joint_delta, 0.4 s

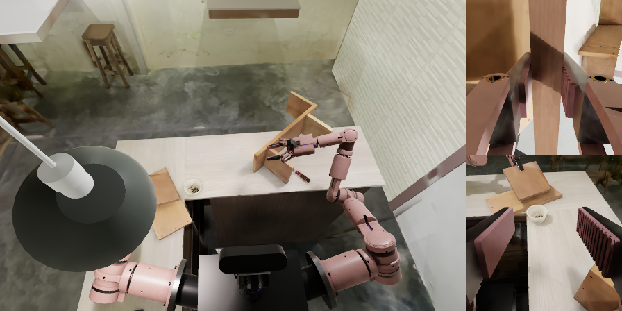R joints -41 79 121 -81 70 117 -56, 481 -137 338, 8 91 -41, 100 -8 0, 51. L joints -116 -77 26 -99 -65 130 -25, 415 458 135, 41 -77 -50, 23 -44 87, 19. Camera -119 45 1260, 54 -2 -84, -5 -100 -1

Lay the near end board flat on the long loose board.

R500500500500500500500501 L524490503519509480531481
